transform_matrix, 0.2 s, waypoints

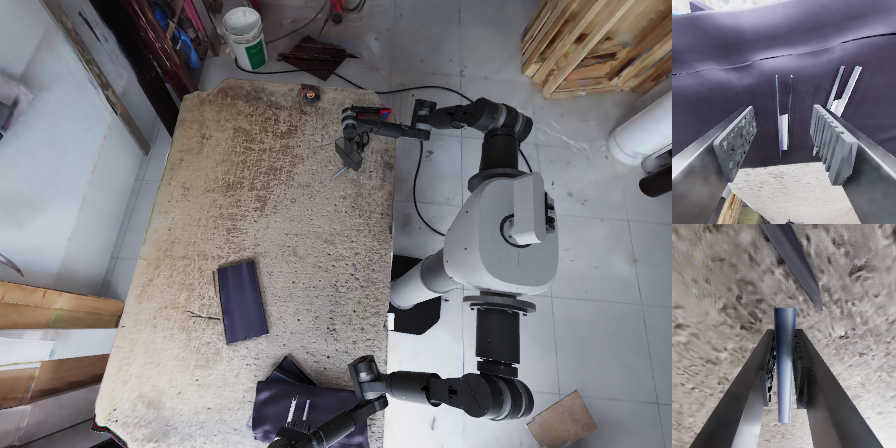R 478 -429 38, -1 0 -100, -76 65 1, 12. L 480 653 113, -1 -18 -98, 100 -8 0, 43. Camera 419 311 1436, 5 -30 -95, -99 -16 0
right matrix: -0.651 -0.759 -0.007 0.478 -0.759 0.651 0.005 -0.429 0.001 0.008 -1.000 0.038; gripper: 0.012
left matrix: 0.079 0.997 -0.013 0.480 0.981 -0.080 -0.178 0.653 -0.178 0.002 -0.984 0.113; gripper: 0.043

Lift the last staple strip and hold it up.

right matrix: -0.458 -0.889 0.020 0.522 -0.884 0.458 0.089 -0.211 -0.088 0.023 -0.996 0.062; gripper: 0.000
left matrix: 0.074 0.997 -0.018 0.480 0.982 -0.076 -0.173 0.653 -0.173 -0.005 -0.985 0.113; gripper: 0.044
